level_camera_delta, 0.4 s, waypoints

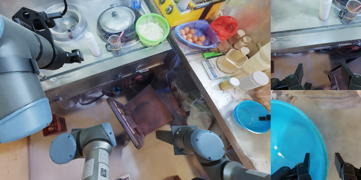R 739 657 52, -27 96 4, 95 27 -14, 44. L -241 384 240, -11 90 42, 97 0 25, 65. Camera 765, 2 95 32, 100 -2 0

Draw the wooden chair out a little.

R514425499500500500501 L562536467494484498499
